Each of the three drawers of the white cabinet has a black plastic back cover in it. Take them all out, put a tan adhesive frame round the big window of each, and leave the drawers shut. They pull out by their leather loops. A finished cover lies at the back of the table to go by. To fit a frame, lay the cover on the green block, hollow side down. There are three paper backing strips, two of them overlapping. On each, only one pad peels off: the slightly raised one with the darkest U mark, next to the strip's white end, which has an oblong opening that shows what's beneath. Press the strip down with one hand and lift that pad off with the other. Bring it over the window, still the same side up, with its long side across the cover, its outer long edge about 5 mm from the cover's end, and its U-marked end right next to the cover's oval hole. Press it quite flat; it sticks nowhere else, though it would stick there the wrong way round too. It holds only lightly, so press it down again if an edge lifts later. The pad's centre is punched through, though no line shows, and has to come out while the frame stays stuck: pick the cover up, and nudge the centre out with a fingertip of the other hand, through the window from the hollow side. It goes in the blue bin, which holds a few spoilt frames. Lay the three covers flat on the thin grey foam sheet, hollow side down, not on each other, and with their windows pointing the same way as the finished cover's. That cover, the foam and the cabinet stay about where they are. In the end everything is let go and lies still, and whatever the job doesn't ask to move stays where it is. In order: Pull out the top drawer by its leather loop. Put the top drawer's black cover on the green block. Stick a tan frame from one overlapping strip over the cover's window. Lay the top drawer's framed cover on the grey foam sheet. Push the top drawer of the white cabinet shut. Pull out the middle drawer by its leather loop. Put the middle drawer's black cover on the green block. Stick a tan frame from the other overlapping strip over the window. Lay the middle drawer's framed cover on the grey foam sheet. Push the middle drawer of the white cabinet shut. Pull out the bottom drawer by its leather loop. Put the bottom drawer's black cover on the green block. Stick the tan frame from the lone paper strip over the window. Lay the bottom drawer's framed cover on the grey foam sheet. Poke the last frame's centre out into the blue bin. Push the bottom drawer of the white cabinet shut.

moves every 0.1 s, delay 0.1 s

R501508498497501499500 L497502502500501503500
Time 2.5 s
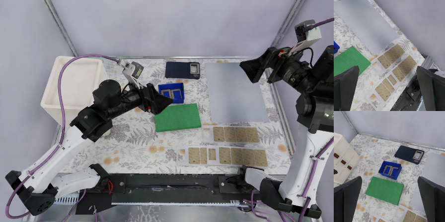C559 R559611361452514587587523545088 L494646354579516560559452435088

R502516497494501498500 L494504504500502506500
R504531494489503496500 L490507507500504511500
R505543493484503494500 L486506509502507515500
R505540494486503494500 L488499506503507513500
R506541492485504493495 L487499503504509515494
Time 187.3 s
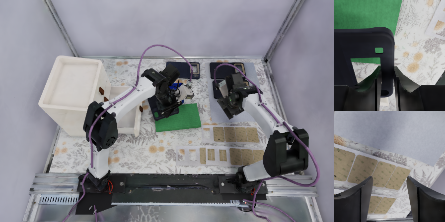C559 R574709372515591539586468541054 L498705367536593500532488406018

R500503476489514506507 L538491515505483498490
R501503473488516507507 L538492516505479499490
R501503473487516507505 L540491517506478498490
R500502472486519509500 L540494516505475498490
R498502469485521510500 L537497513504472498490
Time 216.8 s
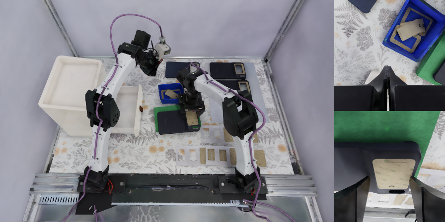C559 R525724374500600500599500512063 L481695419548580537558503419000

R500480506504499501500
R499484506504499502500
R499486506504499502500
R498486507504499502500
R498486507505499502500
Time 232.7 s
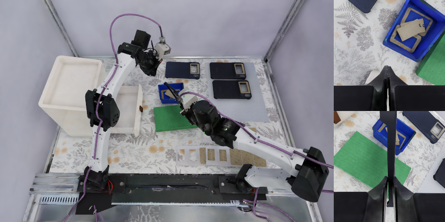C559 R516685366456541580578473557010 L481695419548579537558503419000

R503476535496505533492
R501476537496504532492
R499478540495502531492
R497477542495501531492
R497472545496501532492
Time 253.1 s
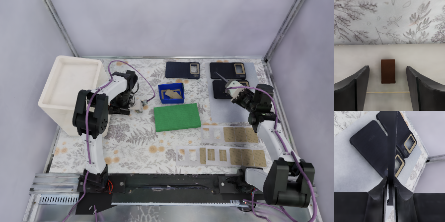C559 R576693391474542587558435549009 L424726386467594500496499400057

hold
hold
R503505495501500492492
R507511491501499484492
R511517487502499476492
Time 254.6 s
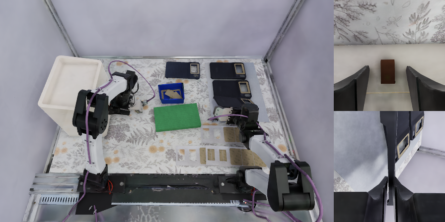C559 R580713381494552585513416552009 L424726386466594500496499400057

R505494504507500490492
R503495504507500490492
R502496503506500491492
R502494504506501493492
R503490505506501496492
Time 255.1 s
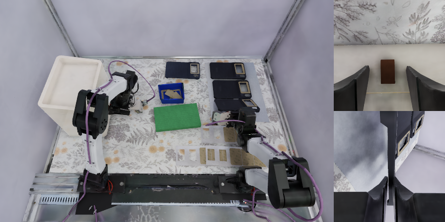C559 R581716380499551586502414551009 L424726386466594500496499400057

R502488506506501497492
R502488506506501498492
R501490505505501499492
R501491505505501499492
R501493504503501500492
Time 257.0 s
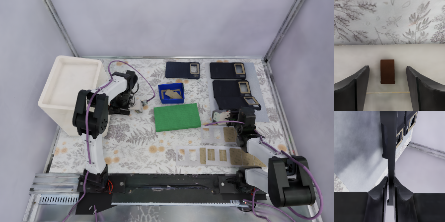C559 R582713381501547588501412547009 L424726386466594500497499400057

R500529496 L541481502501500498500
R500523495 L543481505502501496500
R500515496502500500508 L545475504503500492515
R499514494 L541471501501499489515
R499516491499500500500 L542468500501499487511
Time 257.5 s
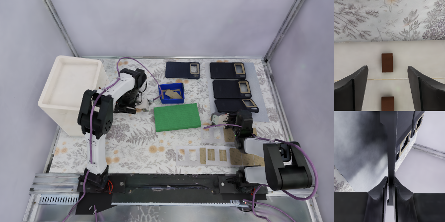C559 R582720382501547588500412547010 L433719386464593500496499400066

R499520489496500500514 L545465500500500485510
R500524488492500500500 L547466497499500484510
R500527487490500500500 L540477495498501487507
R500526488489500501492 L530489495498501489500
R499526487489500501495 L521499494497501492500
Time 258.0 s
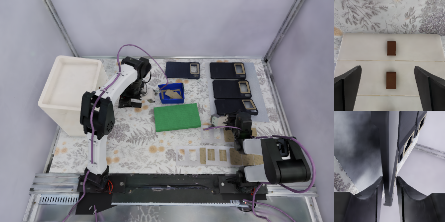C559 R582723381501548588500412548021 L442706387473596501498501400080

R499527487488500501500 L519501497498501493500
R500524489489500501505 L520502500500501493500
R500521490491500501500 L520501501501501492500
R499517492493500501506 L518500502501501493500
R499515493494501501500 L515499503502501494500
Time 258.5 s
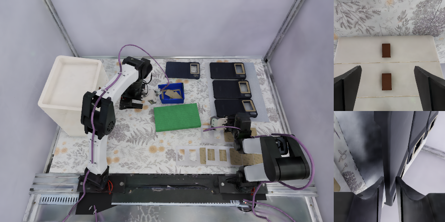C559 R582727379501553585500415553021 L444707385475597498498498400080

R499514493494501501505 L509499504502500496500
R500513494495501501500 L504500503
R499509488495500501500 L501501503
R499507481494500501500 L500500503
R499504474493500501500 L499501503
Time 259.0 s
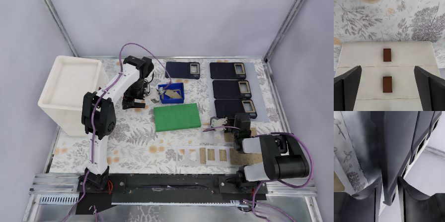C559 R582728379501554584500416554026 L447706385479598499497499400080

R499504468491500501500 L499500502
R499510464489500501500
R499516461486501501500
R500511458485501501500
R501503457486501500500
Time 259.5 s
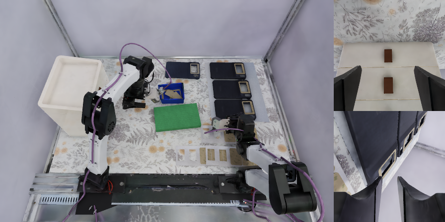C559 R581719374500550587500413550026 L447707386479598500497499400080

R502506464487501500500
R502500468487501500520
R501498471486502500520
R501494471487502500515
R501491474490501500500
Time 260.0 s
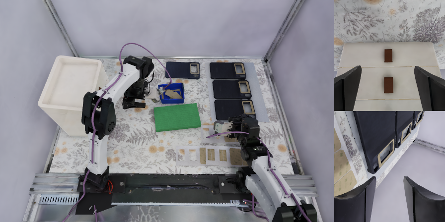C559 R581710365499551586500414551045 L447707386479598500497499400080

R503502479490502500500
R503510481488502499535
R503510483489502500535
R502502486492502500525
R502497488494502500500
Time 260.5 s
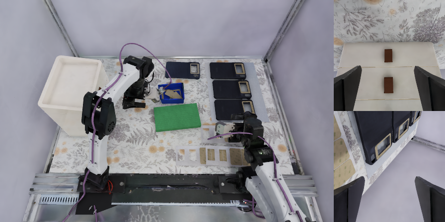C559 R581704360500553585500415553080 L447707386479598500497499400080

R502499489494501500500
R502502489493501500500
R501502490494501500500
R501501491494501501500
R501502492494501501500
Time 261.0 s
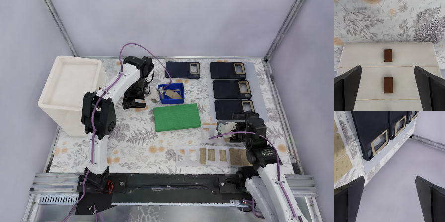C559 R582700359500554584500416554080 L447707386479598500497499400080

R501504492495501501500
R500507493495501501500
R501510494495501501500
R501510494495501501500
R501510495495501500500
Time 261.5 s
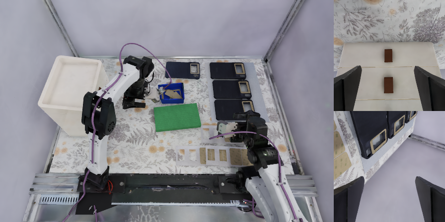C559 R582699358500554584500416554080 L447707386479598500497499400080

R500509495495501500500
R500507497496501500500
R500504498
R501502500
hold
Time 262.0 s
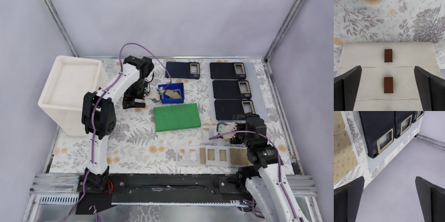C559 R582701357501558582501418558080 L447707386479598500497499400080

R500498501
R500497501
R500497501
R500498501
hold
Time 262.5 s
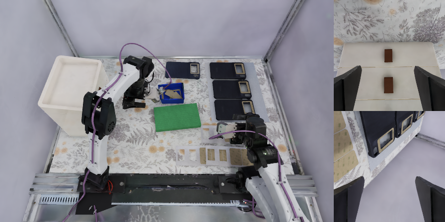C559 R582701357501558582501418558080 L447707386479598500497499400080

hold
hold
hold
hold
hold
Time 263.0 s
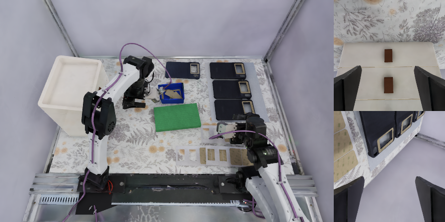C559 R582701357501558582501418558080 L447707386479598500497499400080

hold
hold
hold
hold
hold
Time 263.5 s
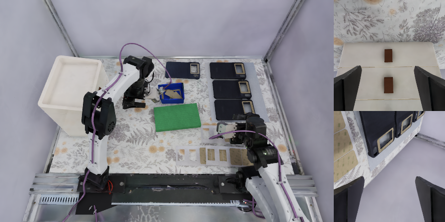C559 R582701357501558582501418558080 L447707386479598500497499400080

hold
hold
hold
hold
hold
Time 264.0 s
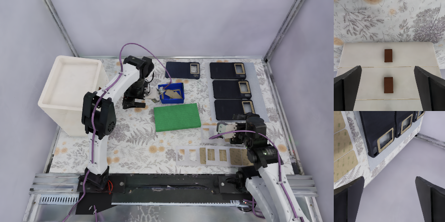C559 R582701357501558582501418558080 L447707386479598500497499400080

done
